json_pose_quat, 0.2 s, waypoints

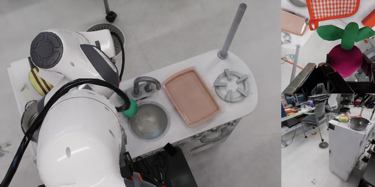R 601 -127 111, 35 -31 -89, 79 61 9, 52. Camera 96 -65 1054, 35 -13 -93, -34 -94 0
{"arm": {"position": [0.601, -0.127, 0.111], "rotation": [0.231, 0.437, 0.867, -0.063], "gripper": 0.052}}

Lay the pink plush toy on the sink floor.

{"arm": {"position": [0.586, -0.150, 0.120], "rotation": [0.201, 0.365, 0.909, -0.027], "gripper": 0.011}}
